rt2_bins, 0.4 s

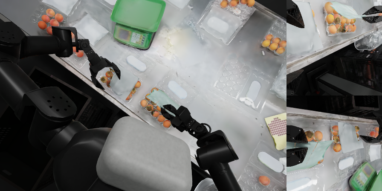R 290 16 142, 7 72 -69, 100 -9 1, 9. L 220 305 111, -21 -75 -63, -96 28 0, 92. Camera 146 31 1002, 15 12 -98, 63 -78 0

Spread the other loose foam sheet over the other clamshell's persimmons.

0 117 129 113 128 128 128 255 128 128 128 128 128 128 0
